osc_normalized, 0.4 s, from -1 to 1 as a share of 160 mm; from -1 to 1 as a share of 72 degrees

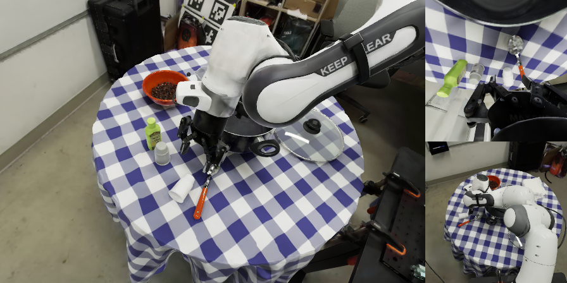R 643 288 78, -3 33 -94, -100 -1 3, 69. Camera 456 516 573, 32 -50 -80, -75 -65 11

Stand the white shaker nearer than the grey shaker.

[-0.071, 0.178, -0.142, 0.036, 0.024, 0.082, -0.62]
